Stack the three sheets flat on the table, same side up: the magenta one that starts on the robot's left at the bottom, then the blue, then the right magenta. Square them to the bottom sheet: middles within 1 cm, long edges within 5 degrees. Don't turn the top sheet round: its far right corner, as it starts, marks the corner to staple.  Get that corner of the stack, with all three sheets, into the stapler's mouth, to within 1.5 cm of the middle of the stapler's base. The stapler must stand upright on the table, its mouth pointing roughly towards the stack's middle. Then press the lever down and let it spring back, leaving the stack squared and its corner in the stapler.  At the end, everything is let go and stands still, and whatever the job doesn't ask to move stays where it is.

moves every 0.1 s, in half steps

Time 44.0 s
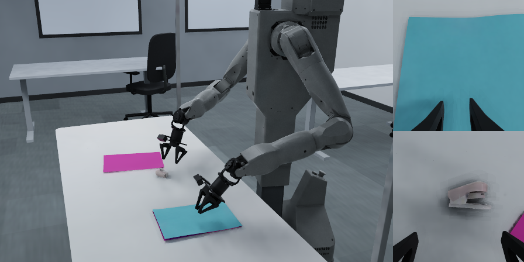C521 R466705694475589462428509568087e534649808 L499708588434572479471501596026e637645629 E500549

R432516498565510461500e260272393
R425508508564510467500e281276387
R418504517562512471500e305286386
R413498521557512474500e328296384
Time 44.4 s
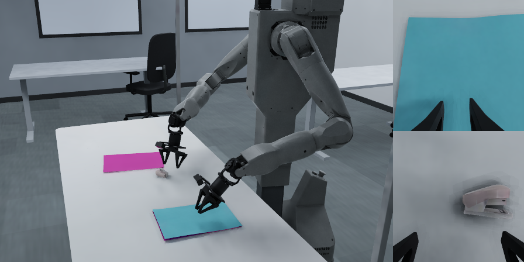C521 R468709689485594471427510568087e521639802 L499708588434572479471501596026e637645629 E500549

R411490520553512478500e350308385
R411482518548512483500e368318385
R414476515542512487500e388328385
R418470513535510492500e412356404
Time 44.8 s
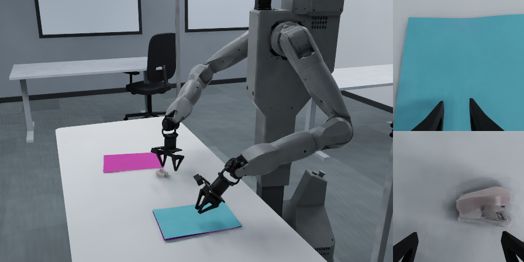C521 R466712688495599484428507570087e508625793 L499708588434572479471501596026e637645629 E500549

R426466512527510497500e436386424
R435466509518508502500e456416447
R452466501509504505500e475448467
R477476493
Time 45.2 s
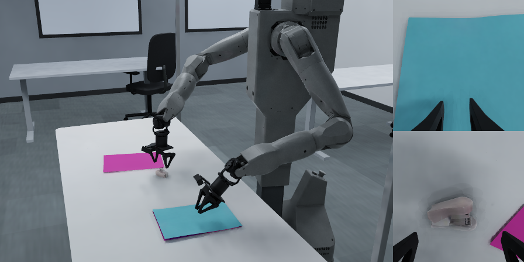C521 R455707691495600496432499573087e500611784 L499708588434572479471501596026e637645629 E500549

R499492494
R508506499
R506502497
R504498496
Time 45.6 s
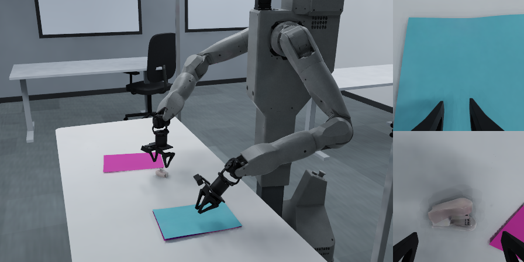C521 R455708690495600496432499573087e500611783 L499708588434572479471501596026e637645629 E500549

R502498496
hold
hold
hold
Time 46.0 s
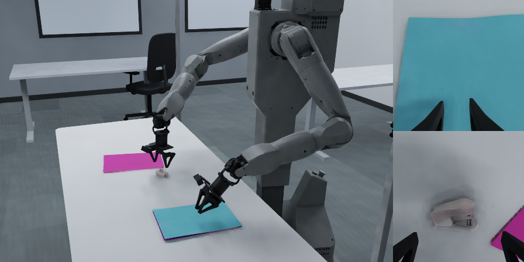C521 R456708690495600496432499573087e500611783 L499708588434572479471501596026e637645629 E500549

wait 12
R502514496
R505528492500502500500
R509530493
R511526491e519528490
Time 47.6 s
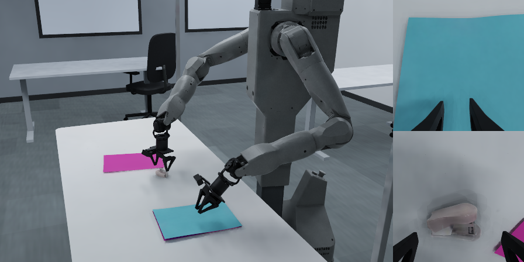C521 R456712690494600497432498573087e502614781 L499708588434572479471501596026e637645629 E500549

R501520494e517524492
R504522498
R504520502
R500508498
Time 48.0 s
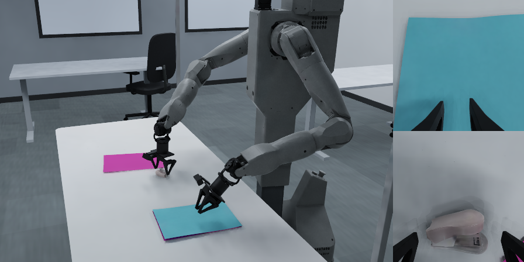C521 R457717689495600497432499573087e504617779 L499708588434572479471501596026e637645629 E500549

R498506496
R500508496
R500512498
R502510498
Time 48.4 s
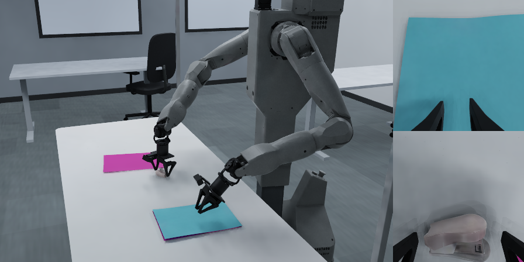C521 R457719689495600497432499573087e505618778 L499708588434572479471501596026e637645629 E500549

R498502498498502500469
R498496496498502500469
R496496498498500500481
R498496498498500500494
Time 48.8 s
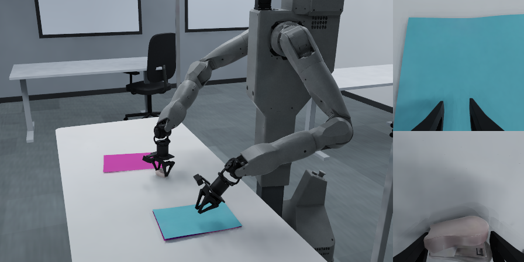C521 R457719689495600497432499573064e505618778 L499708588434572479471501596026e637645629 E500549

R498496498498502500494e504504502
R498496500500502500494e506504501
hold
R500498504502498500504
